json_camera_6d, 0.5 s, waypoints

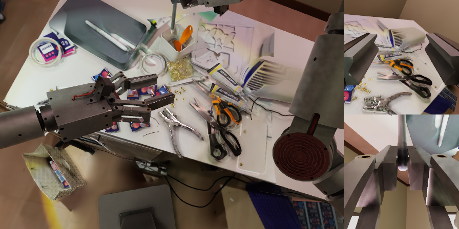R 16 -277 485, -56 -30 78, -70 67 -24, 10. L -23 -53 432, 83 -29 48, 54 65 -53, 53. Camera 640, 16 -26 -95
{"right": {"position": [0.016, -0.277, 0.485], "rotation": [0.451, 0.676, 0.583, -0.697, 0.675, -0.243], "gripper": 0.010}, "left": {"position": [-0.023, -0.053, 0.432], "rotation": [0.162, -0.699, -0.696, 0.536, 0.655, -0.533], "gripper": 0.053}}

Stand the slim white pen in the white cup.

{"right": {"position": [0.011, -0.264, 0.521], "rotation": [0.503, 0.619, 0.603, -0.660, 0.726, -0.195], "gripper": 0.000}, "left": {"position": [-0.023, -0.054, 0.432], "rotation": [0.162, -0.699, -0.697, 0.536, 0.655, -0.532], "gripper": 0.054}}
